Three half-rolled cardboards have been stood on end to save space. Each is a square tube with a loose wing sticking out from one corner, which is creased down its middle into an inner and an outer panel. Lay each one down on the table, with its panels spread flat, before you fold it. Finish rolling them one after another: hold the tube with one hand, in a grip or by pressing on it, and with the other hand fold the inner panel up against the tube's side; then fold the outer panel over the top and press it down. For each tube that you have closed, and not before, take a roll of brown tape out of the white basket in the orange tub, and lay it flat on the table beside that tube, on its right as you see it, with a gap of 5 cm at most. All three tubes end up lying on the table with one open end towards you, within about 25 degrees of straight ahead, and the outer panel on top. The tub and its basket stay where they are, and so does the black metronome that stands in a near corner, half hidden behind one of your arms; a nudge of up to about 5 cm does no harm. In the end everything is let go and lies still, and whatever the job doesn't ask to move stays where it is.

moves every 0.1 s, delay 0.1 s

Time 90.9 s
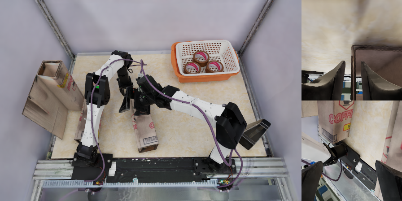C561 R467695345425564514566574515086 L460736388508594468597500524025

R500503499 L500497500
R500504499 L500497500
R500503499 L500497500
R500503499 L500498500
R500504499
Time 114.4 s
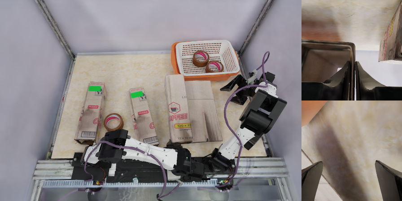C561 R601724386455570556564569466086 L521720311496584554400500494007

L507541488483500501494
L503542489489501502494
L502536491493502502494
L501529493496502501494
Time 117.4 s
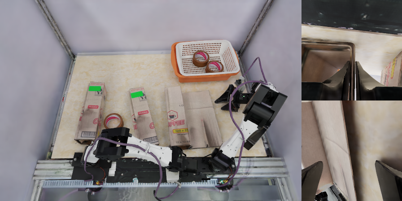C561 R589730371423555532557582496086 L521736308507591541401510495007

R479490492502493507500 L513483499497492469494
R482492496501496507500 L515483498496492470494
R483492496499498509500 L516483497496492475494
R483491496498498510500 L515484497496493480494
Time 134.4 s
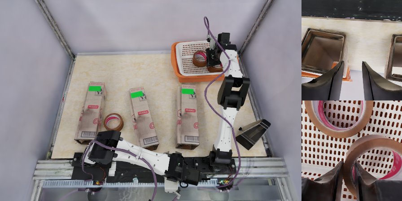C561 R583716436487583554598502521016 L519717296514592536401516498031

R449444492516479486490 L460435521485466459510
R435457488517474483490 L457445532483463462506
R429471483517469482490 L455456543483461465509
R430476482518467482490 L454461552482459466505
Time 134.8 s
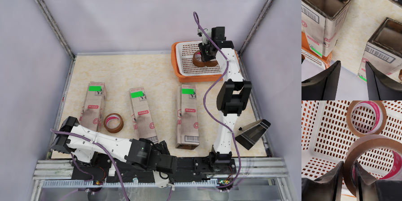C561 R567700430483577561591490539016 L508699302536588531416545470041

R434478479518466484490 L452468553482458467509
R436478476517465486490 L451471553482459467506
R436481469514464490490 L449476551484459467509
R434486464509463494490 L448479549486459468505
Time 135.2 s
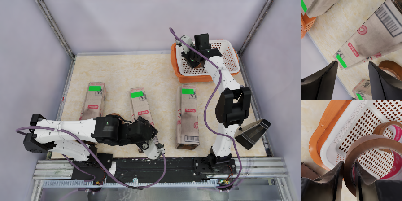C561 R545695418471573561570473566016 L492686322548580537454558433050

R435496456503463497490 L446482545488459469508
R437505449497464499490 L446483543490459469505
R443517438490466499490 L446485539492459470508
R448524430485468499490 L445485537494458470505
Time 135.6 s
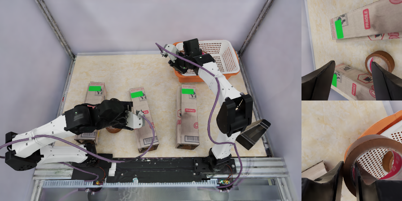C561 R525691404453572551543468584016 L471679339549570552506557418059

R455529424482471498490 L446485532497459470508
R461531420480472497490 L446485531499458471505
R469534417479475496490 L447485527501459472507
R475535417479477495490 L447484527503458472500
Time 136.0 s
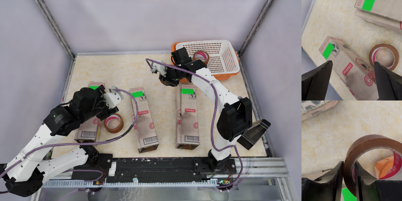C561 R510697379443579522514483598016 L445673352532560574562546436069

R483541425481481495490 L447484525505459473505
R488544436483484495490 L446484525506458474500
R494552455487489497490 L444483524508459474500
R496557470491492498490 L442482524510459475500
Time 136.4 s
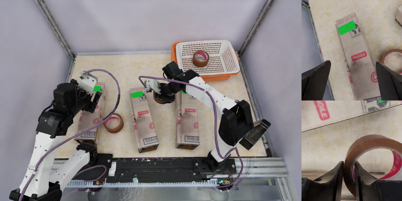C561 R506707361445584502499497600016 L425671357508555583590532470073

R496558485495495500490 L444481524511461477500
R492554496499496502490 L446479525513463479500
R489547503501496504490 L456478523514470482500
R488544504500496503490 L461477520514475485500
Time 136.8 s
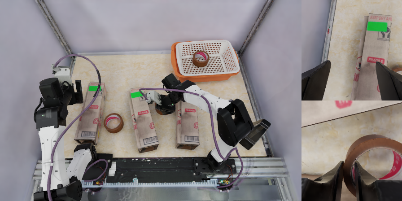C561 R508722354448585496497503600016 L404671361481555582598513514073

R490538502499497502490 L477479515513485491500
R492532501498497502490 L490479513512492495500
R493524499498497502490 L499481511511498498500
R494519498497497501490 L501481508510500500500
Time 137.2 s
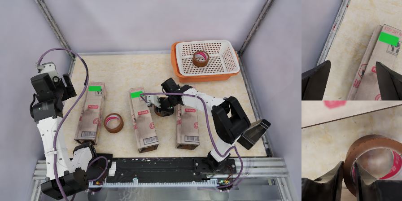C561 R507729355447585497496501600016 L395671364472555579595503532073

R495517496497497500490 L501482508509500501500
R497518494496497500490 L500482508509500501500
R497518494496497499490 L500483507508500501500
R498518493495497499490 L500486505507500501500
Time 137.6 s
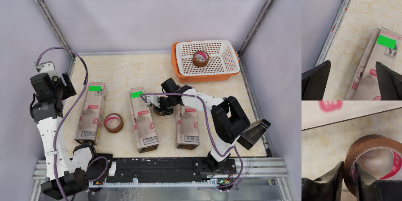C561 R506729356446584498496499600016 L395669365472552580594501533073

R499516493495498499490 L500492503504501501500
R499510494497498500490 L501498501
R498503496
R498500498 L500504500
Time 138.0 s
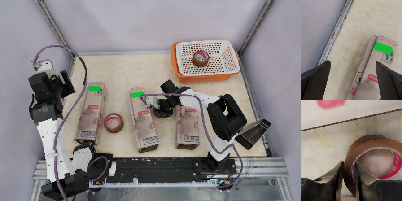C561 R506734355447584494494503600016 L395665366471547583595500533073

R499500498 L500504499
L500504499
L500504499
L500504499
L500504499
L500504499
L500504499
L500504499
L500503499
L500503499
L500503499
L500503499
hold
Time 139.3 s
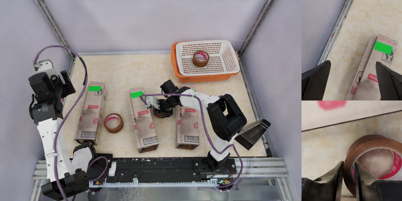C561 R506734355446584494494503600016 L395665366472548583595500532073

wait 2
R499500499500500500520
R499500499500500500520
R499500498500500500518
hold
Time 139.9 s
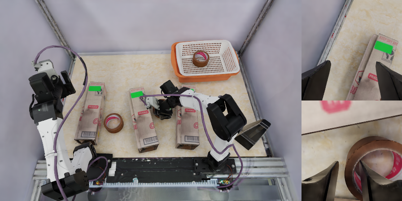C561 R505734354446584494493503600034 L395666366472548583595500532073

R503498502
R503498503
R503498502
R503490503
R503482502
R504465502
R503449504
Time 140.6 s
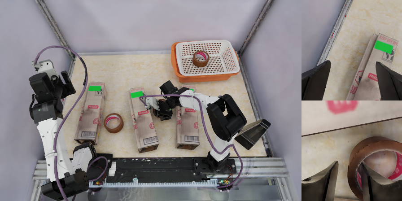C561 R506734353446584492493505600034 L395666366472548583595500532073

R506433508502503500500
R510426509501505499500
R522430517500513496500
R533436524499520493500
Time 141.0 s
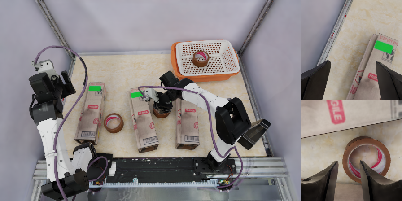C561 R504715358444583496494500600034 L395666366472548583595500532073

R546448538498532491500
R553456548499539490500
R559467556499545491506
R562477561499548492506
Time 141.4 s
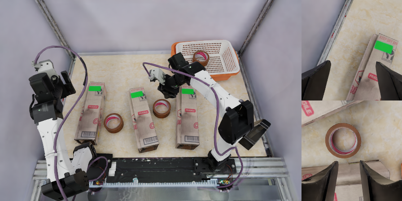C561 R513696371447584514520496598035 L395666366472548583595500532073

R563487563499550495507
R564490565501550497500
R564492567503549500505
R564492571507549503500
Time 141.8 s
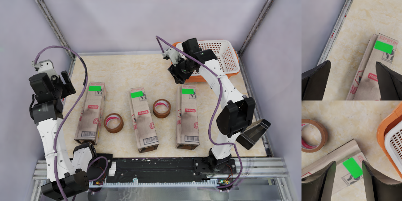C561 R533690393463585537565495576043 L395666366472548583595500532073

R564495574510547505500
R565498576512546506500
R565500577514545506505
R566502578516544506505
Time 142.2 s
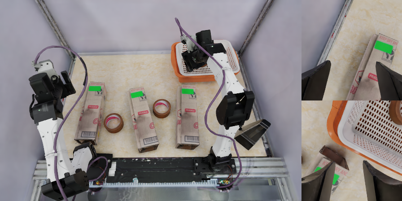C561 R552692413479581554590495542046 L395666366472548583595500532073

R566507576517543506505
R567510575518543506500
R564512571518541505500
R562513567518539504500
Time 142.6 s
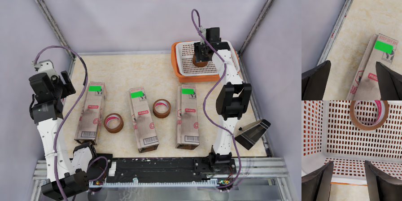C561 R568699430495576565599498511051 L395666366472548583595500532073

R552510557516534502500
R544507548515530501500
R531497533512522500500
R522490522510516499500
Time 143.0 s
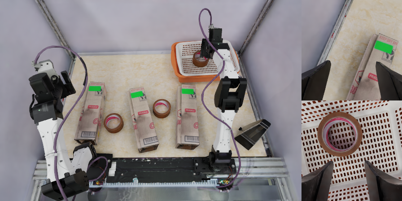C561 R580707444511571569599501483051 L395666366472548583595500532073

R517485514509511499500
R515484512508509498500
R514488510507507498500
R514489509506507498500
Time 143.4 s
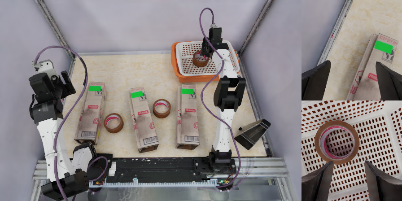C561 R582707446515569571597502477051 L395666366472548583595500532073

R512490508505506498500
R510493506504504499500
R506498503502502499500
R502504501
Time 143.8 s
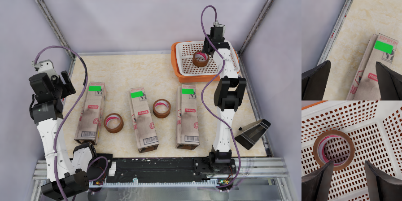C561 R585703449520564574596502472051 L395666366472548583595500532073

R499506499
R498507498
R497506498
R498504498
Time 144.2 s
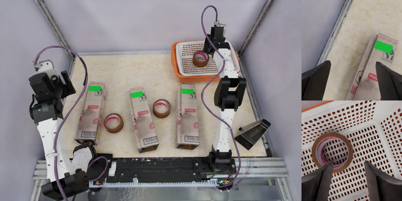C561 R586703449521564574596502471051 L395666366472548583595500532073

R498504498
R497504498
R498504498
R498504498
R498503498
R498501499
R498500499
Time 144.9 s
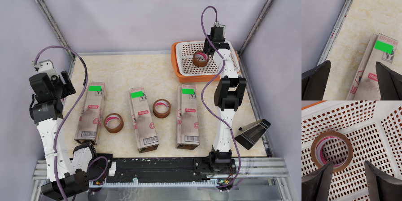C561 R586704449521565573596502471051 L395666366472548583595500532073

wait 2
R500507503
R501515506
R502527511499500500493
R503537516500500500493
R504541519500500500491
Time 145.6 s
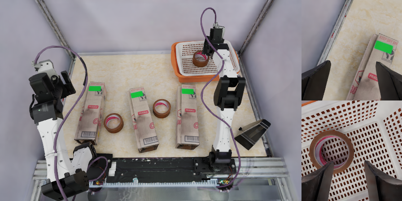C561 R586709450520566572596502472047 L395666366472548583595500532073

R506538521
R507529520503500500500
R508518521505500499500
R509504520507500499500
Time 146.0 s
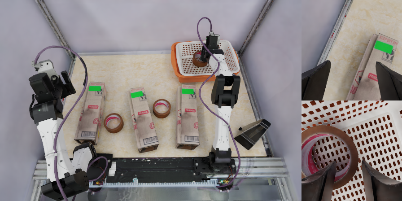C561 R585727453519570569596501472041 L395666366472548583595500532073

R509499518507500499500
R508495514506500499500
R507493511505501499500
R507491509504501499500
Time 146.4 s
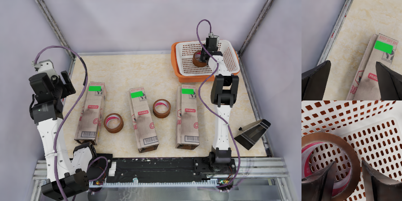C561 R586729456519568571596502473041 L395666366472548583595500532073

R507490508504501499500
R507490508504501499500
R507490507504501499500
R506490506503501499500
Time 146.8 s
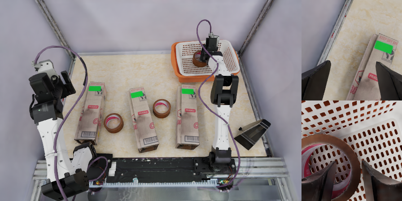C561 R586729456519567571596502473041 L395666366472548583595500532073

R505493505
R502495503
hold
R500502499
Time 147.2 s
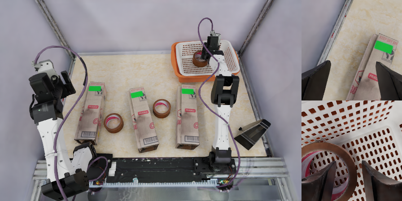C561 R588726458520565573596502472041 L395666366472548583595500532073

R499502499
R499502499
R500502499
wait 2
R499501499500500500460
R499501499500500500460
R499501499500500500475
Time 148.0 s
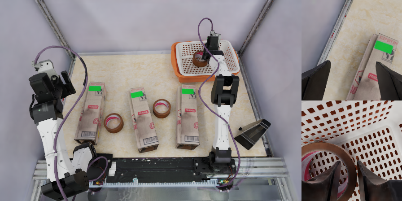C561 R588727458520565573596502472017 L395666366472548583595500532073

R499501499500500500484
R499500500500500500484
R499500500500500500484
R499496500
R499492500
R499486500
R500480500
R500480500
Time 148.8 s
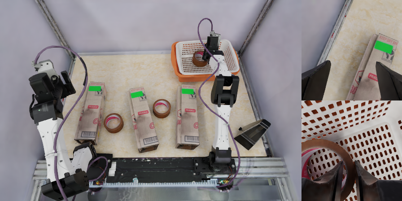C561 R588727458521566572596501472017 L395666366472548583595500532073

R500482501
R500489500
R500492499
R500491500
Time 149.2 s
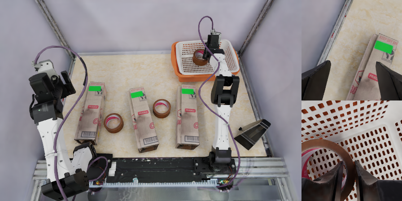C561 R588724458521566572596501472017 L395666366472548583595500532073

R499490501
R499491501
R500495500
hold
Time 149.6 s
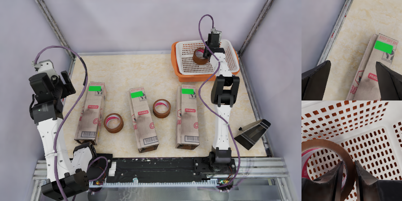C561 R588722458521565573596501472017 L395666366472548583595500532073

hold
hold
hold
hold
